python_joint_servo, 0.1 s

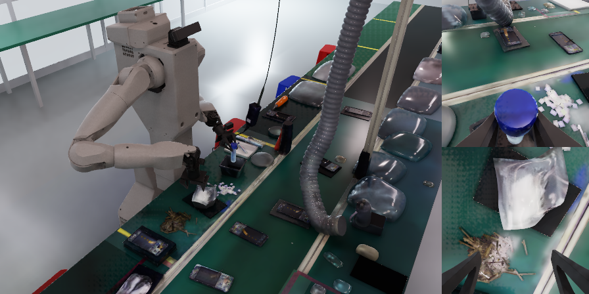R joints -16 -70 43 124 17 -26 76, 359 -266 145, -5 15 -99, 95 30 0, 76. L joints -35 25 -22 -135 13 28 -16, 351 83 164, 86 -29 -43, -32 -95 1, 33. Camera 1213 -1355 1318, -45 69 -56, 84 55 0
right.servo_j([-0.288, -1.220, 0.745, 2.171, 0.293, -0.458, 1.332])
right.gripper.move(0.076)
left.servo_j([-0.617, 0.428, -0.381, -2.357, 0.223, 0.483, -0.283])
left.gripper.move(0.033)

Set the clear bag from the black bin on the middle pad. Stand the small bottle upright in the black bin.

left.servo_j([-0.583, 0.411, -0.399, -2.274, 0.213, 0.434, -0.275])
left.gripper.move(0.013)
